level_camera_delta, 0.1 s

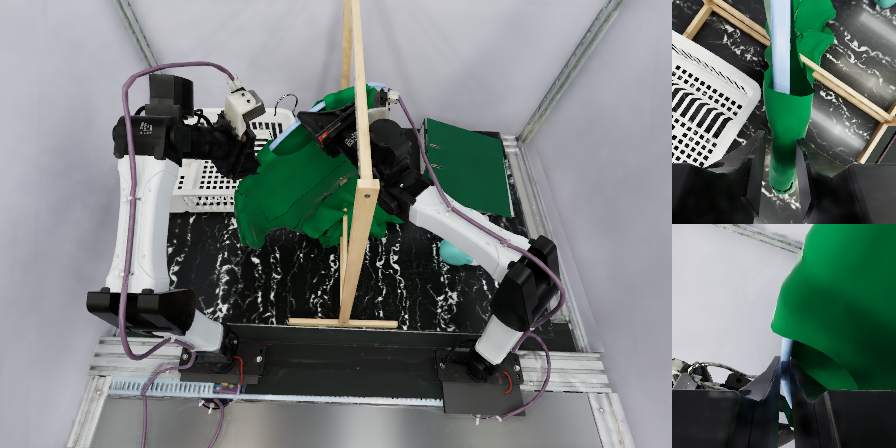R -50 506 529, -60 -9 79, 19 95 26, 7. L -152 564 463, 68 59 44, 57 -4 -82, 25. Camera 918, 1 87 50, 100 -2 0

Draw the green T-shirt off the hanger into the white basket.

R500506500499500498493 L501497500502501499476
